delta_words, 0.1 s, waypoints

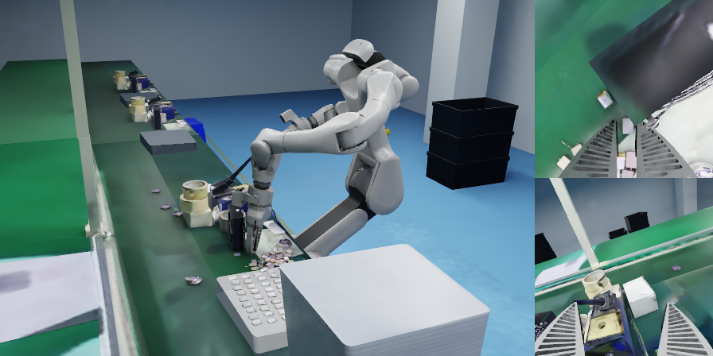R -38 634 2063, -88 37 -31, -21 29 94, 119. L -53 848 1614, -14 99 5, 40 1 91, 27. Camera 865, 0 34 94, 100 0 0

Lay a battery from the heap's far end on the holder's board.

L right 1 up 2 away 1 tipaway 0 close 18
